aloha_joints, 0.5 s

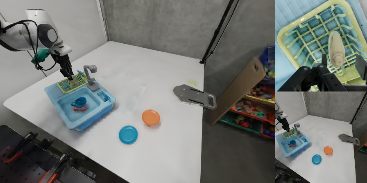R joints 9 37 14 -113 -16 147 85, 562 239 139, 0 0 -100, 76 65 0, 50. Camera 218 -366 568, 65 27 -71, 40 -92 2
[0.155, 0.641, 0.246, -1.967, -0.272, 2.566, 1.476, 0.57]

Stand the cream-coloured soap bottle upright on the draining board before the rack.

[0.176, 0.728, 0.217, -1.949, -0.292, 2.638, 1.473, 0.57]
